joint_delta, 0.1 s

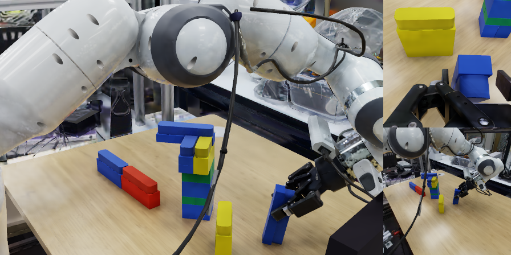R joints 2 53 -12 -69 33 77 22, 571 66 82, -60 47 -65, 61 79 2, 64. Camera 17 -595 597, 44 82 -38, 88 -47 0

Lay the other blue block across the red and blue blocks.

R496518500523485485496501
